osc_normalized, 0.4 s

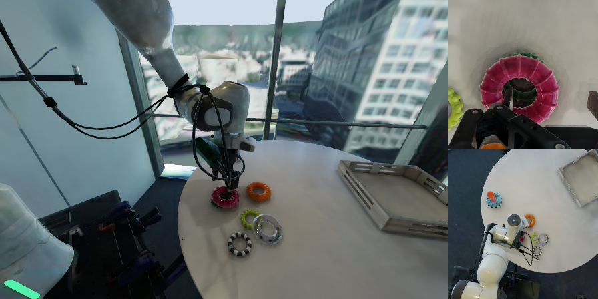R 488 -73 29, -16 3 -99, 16 99 1, 87. Camera 212 -430 424, 56 68 -47, 77 -64 -1

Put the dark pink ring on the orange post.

[0.002, -0.004, 0.005, 0.006, -0.005, 0.000, -0.09]
